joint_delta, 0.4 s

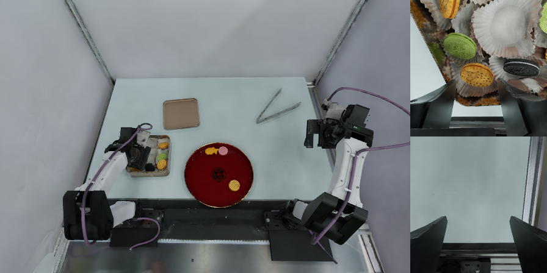R joints -28 69 67 -57 -15 -23, 254 -399 201, 56 0 -83, 1 -100 0, 85. L joints 0 67 37 -37 -7 17, 220 338 62, 38 11 -92, -22 -95 -21, 57. Camera -169 6 959, 51 3 -86, 2 -100 -2

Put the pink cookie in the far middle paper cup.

L406508627370487440498
